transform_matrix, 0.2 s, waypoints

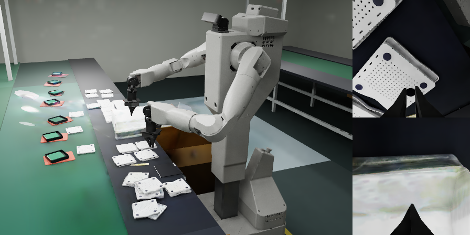R 525 -324 153, 7 -1 -100, 100 -1 7, 0. L 486 -17 61, -1 0 -100, -77 63 1, 10. Camera 972 1695 876, -33 -88 -34, -94 35 0
right matrix: 0.013 0.997 0.073 0.525 1.000 -0.012 -0.007 -0.324 -0.006 0.073 -0.997 0.153; gripper: 0.000
left matrix: -0.633 -0.774 -0.010 0.486 -0.774 0.633 0.000 -0.017 0.006 0.007 -1.000 0.061; gripper: 0.010

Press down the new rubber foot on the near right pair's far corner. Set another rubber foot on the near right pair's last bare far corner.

right matrix: -0.006 0.997 0.074 0.525 1.000 0.006 -0.001 -0.320 -0.001 0.074 -0.997 0.156
left matrix: -0.726 -0.687 -0.006 0.504 -0.687 0.726 -0.004 -0.049 0.007 0.001 -1.000 0.074; gripper: 0.004
